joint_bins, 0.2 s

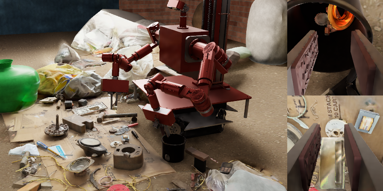R joints 156 -99 -131 -63 43 98 137, 433 -14 189, 17 30 -94, -98 0 -18, 20. L joints -132 -48 163 -114 -75 90 -95, 249 339 151, -36 -12 -92, 46 -88 -7, 28. Camera 866 1674 898, -33 -88 -34, -94 35 0

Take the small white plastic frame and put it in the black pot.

128 128 128 128 128 128 128 0 129 125 128 129 132 124 131 74
